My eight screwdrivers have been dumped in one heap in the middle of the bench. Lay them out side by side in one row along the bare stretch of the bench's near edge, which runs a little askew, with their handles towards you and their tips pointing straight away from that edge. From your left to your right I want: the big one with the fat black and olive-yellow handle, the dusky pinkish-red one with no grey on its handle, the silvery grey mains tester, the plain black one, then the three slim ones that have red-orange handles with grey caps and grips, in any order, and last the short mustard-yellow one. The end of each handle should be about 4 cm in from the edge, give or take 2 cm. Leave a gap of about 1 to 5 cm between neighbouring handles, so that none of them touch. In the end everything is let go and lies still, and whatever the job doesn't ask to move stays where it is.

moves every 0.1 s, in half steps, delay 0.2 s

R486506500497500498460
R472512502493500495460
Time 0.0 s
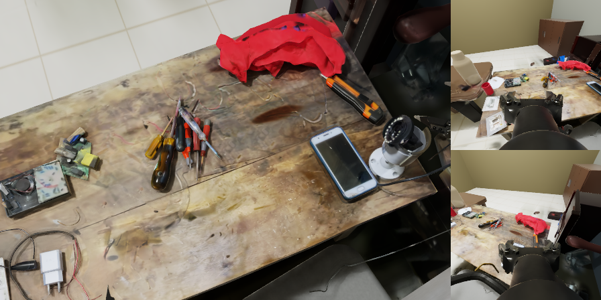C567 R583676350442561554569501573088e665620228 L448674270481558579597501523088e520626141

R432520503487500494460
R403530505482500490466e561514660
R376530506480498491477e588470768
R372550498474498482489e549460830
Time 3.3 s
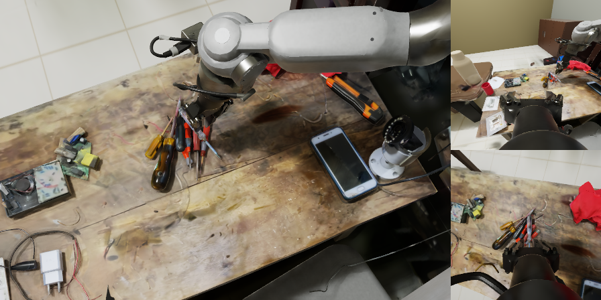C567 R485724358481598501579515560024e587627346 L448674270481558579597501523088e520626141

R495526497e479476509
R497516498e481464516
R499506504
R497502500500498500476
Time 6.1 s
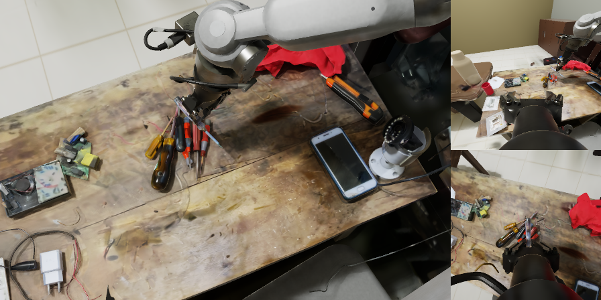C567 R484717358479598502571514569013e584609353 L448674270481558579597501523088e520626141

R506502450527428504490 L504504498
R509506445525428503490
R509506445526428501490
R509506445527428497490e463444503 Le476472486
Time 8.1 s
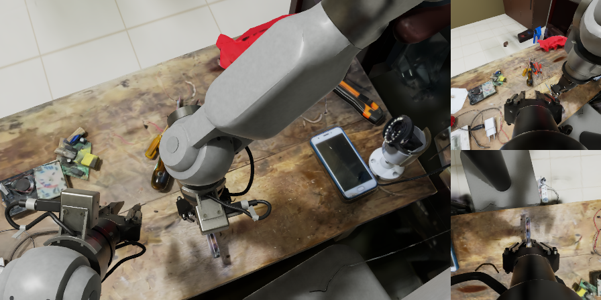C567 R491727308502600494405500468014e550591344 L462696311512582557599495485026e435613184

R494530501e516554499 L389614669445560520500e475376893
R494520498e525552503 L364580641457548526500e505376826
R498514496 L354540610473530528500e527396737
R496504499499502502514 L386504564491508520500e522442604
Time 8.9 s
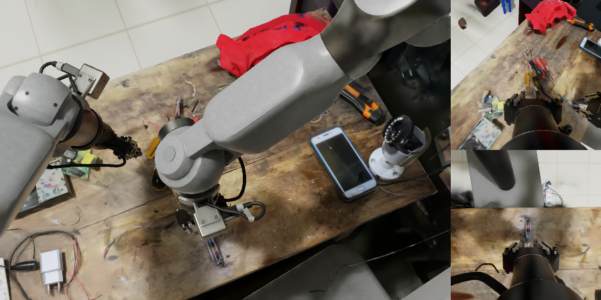C567 R490735307505600491408501461023e554607343 L455718342527594520586486451026e430598251

L495506497
L495506497
L495504497
L497502498
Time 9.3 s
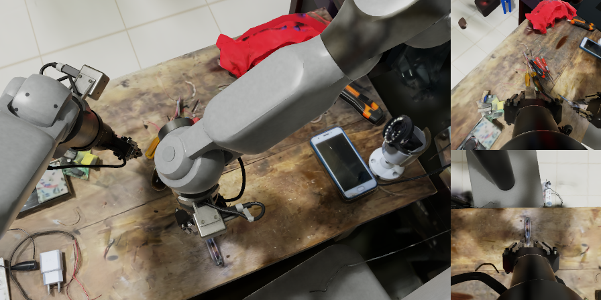C567 R490735307505600491408501461024e554607343 L455718342527594520586486451026e430598251

hold
hold
hold
R500490500 L506514509
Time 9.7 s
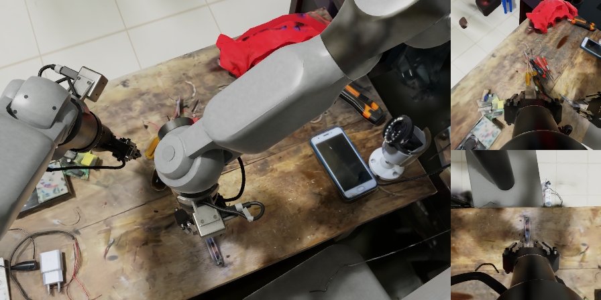C567 R490735307504600491408501462024e555607343 L454719342526594521587486452026e430599251

R500480500 L512528518
R503458502500502503500e533500519 L523542531500498500500
R508442506e548498526 L527548538e532522555
R524442512498506506500 L523542531e529514550
R533446519501508508500 L507536515
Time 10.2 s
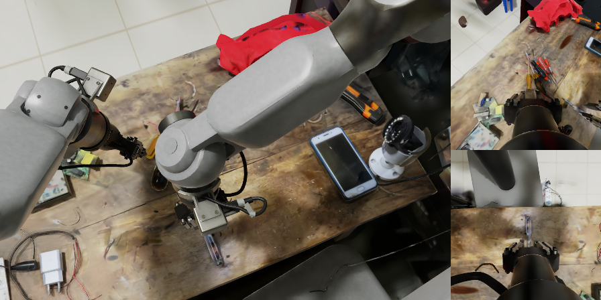C567 R491729309504600492407501462024e559606346 L457725346527594521587486453026e433602256

R535454523501508508500 L500530510
R539464518500508510500e581494528 L508524506
R551472529502512511500e598500525 L508518506
R559478527499512512500 L505514506e512494521
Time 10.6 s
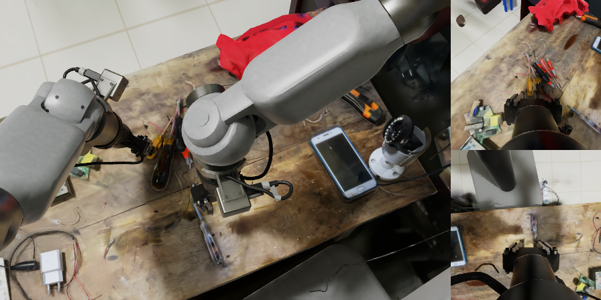C567 R497719314498600493405496468024e572601352 L459732349526594521587486453026e437605262

R532484510500506507500 L505508503e509486521
R533486516501508508500 L496504502
R546486525501510513500 L497502505
R561486538500514510500 L502504504
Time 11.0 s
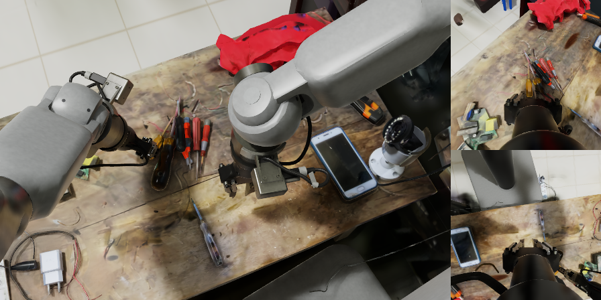C567 R507716320491599494404489476024e589600356 L461735350527594521587486453026e439605265

R557484530499512512500 L505502503500500500474
R555484534501512513500e607496487 L503502502500500500474e507488515
R559488531499512512500e606500482 L503500502500500500482e507484517
R555488526498512513500 L500494500499502502482
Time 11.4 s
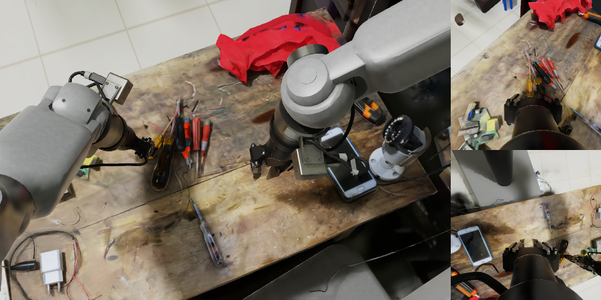C567 R518713329482598497403481485024e608597356 L460735350526594521588486454019e439605266

R554488531498512513500 L500488500499502502482
R555490529498512513500 L502482501
R556490532498514513500 L500466503
R555492526498512510500 L499456502
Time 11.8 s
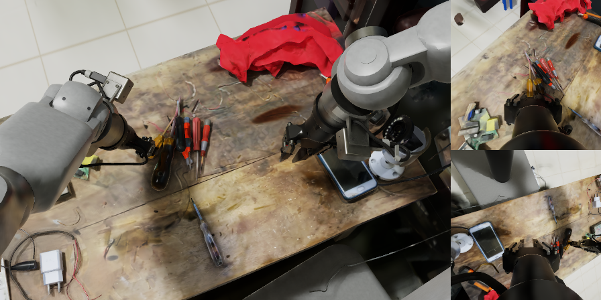C567 R530710337472596499404472494024e629595351 L461734350526594521587486453019e440602267

R543494523499508509500 L499456504
R526496511498506506500e544504472 L499458504e494456501
R515498506e528506481 L500460503e497456505
R509498501498502503500 L496464502
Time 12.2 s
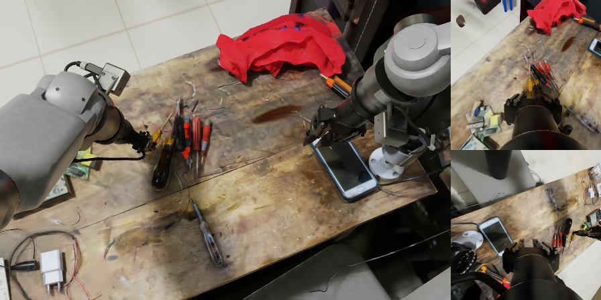C567 R540709343465594500406465502024e644593344 L460727350526594521587486454019e438597266

R507498505 L500472500
R505498503 L497478500
L500486500
L500488500e506472512
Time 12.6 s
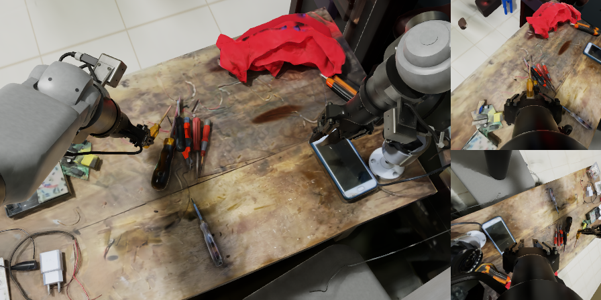C567 R542709344464593500407464504024e648593341 L460721350526594521587486453019e437591266

L500488500e508468513
L496484502
L500486503
L502486501
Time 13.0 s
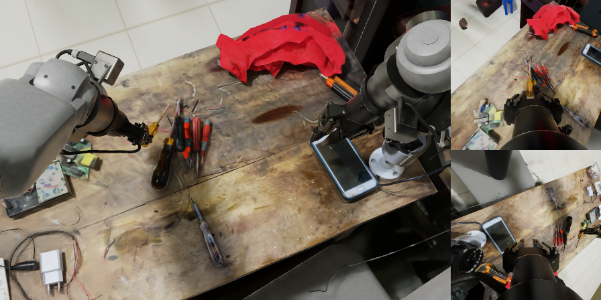C567 R542709344464593500407464504024e648593341 L460719350526594521587486454019e437587267

L500488500
L500492500e506480509
L500494500e508482510
hold
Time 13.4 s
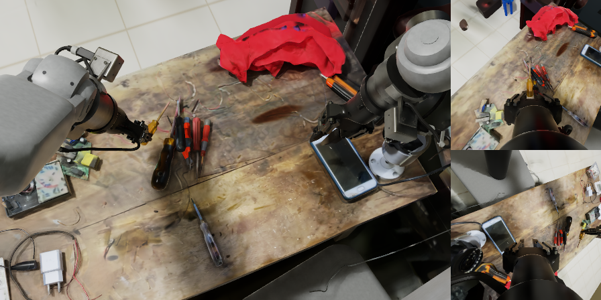C567 R542709344464593500407464504024e648593341 L460717350526594521587486454019e437585267

L502498504
L502498504
L502498504
hold
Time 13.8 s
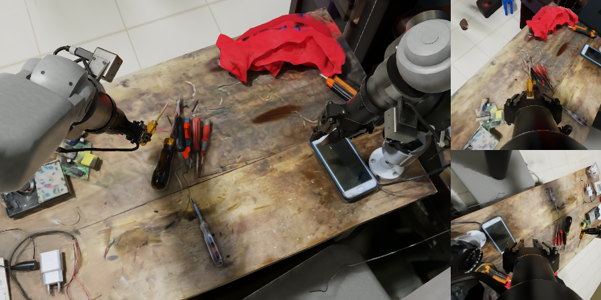C567 R542709344464593500407464504024e648593341 L459717349526594521587486453019e438584268

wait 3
L513500495500496500490
L527500490500492500490
L562502475498482499490
L586504465496474499490
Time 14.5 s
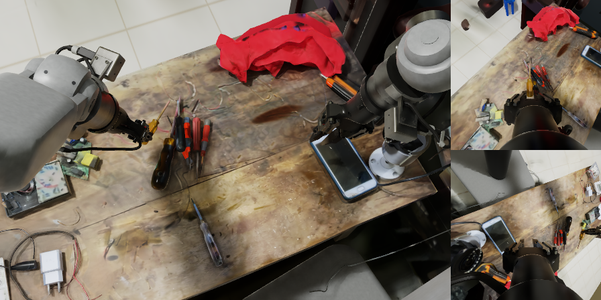C567 R542709344464593500407464504024e648593341 L461717349525594521588487455019e438583268

L617506453494474498490e500496497
L626508449496470499490e504502505
L627508445496472499490
L631508446497472498490
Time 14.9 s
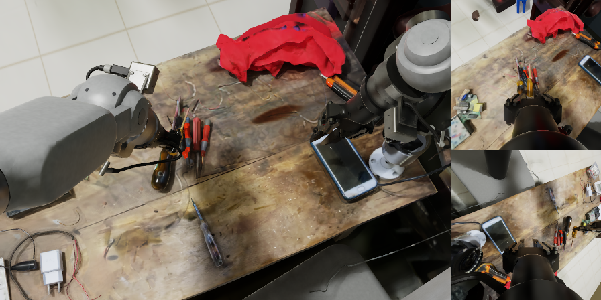C567 R542709344464593500407464504024e648593341 L477718343519595524596487476019e437584266

L630508445497470498490
L632506444498470496490
L628508446500470497490
L630508445498470496490e533586523
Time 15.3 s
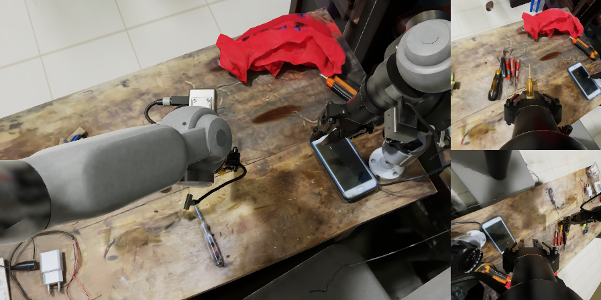C567 R542709344464593500407464504024e648593341 L500719334511596527599488500019e439590269

L630514445498470496490e541604522
L631518446499468494490
L623530447501472496490
L609538452500474497490e571614511
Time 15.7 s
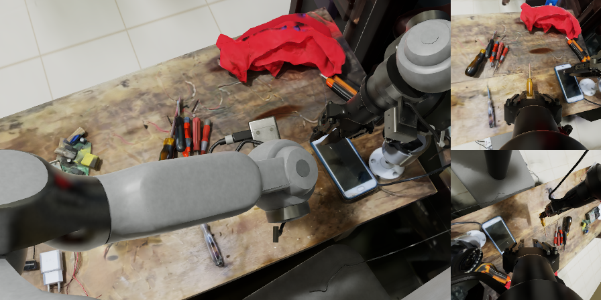C567 R542709344464593500407464504024e648593341 L523721325504595530596488525019e447606274

L576544465498482499490e554606489
L553548476498488496490
L521540491498494499490
L506532495
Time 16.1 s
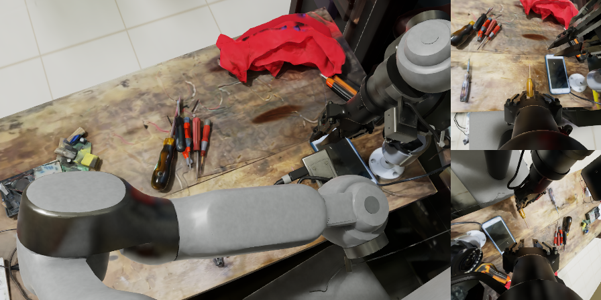C567 R542709344464593500407464504024e648593341 L542729318501595531591486540019e459625277

L498522499e501534474
L501514496e499536470
L500508493498498499514
L498502499500498500512
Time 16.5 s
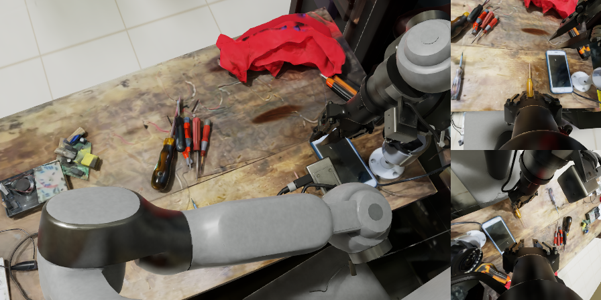C567 R542709344464593500407464504024e648593341 L544734317500595531590486541019e461631274

L497502500500498500509
hold
hold
hold
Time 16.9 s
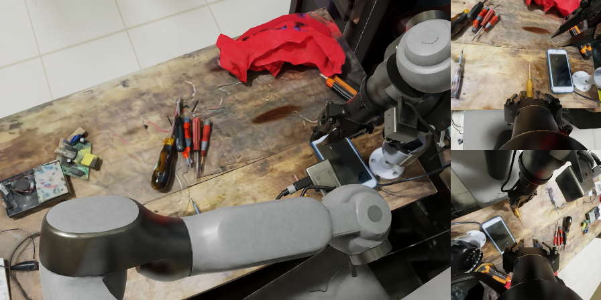C567 R542709344464593500407464504024e648593341 L544735317500595531590486542029e461633273

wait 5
L501490498
L500480497
L493458495
L486440492501502498500e470484484
L456430486501510498500e438468463
